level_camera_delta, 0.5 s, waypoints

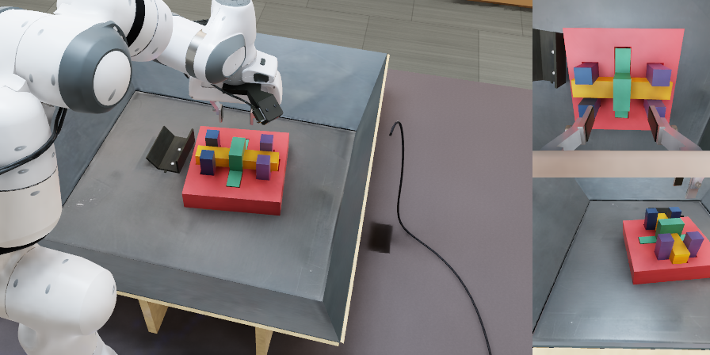R -68 887 972, -2 100 2, 99 2 -10, 64. Camera 1076, 0 75 66, 100 0 0

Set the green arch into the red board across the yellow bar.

R499495489497500498499
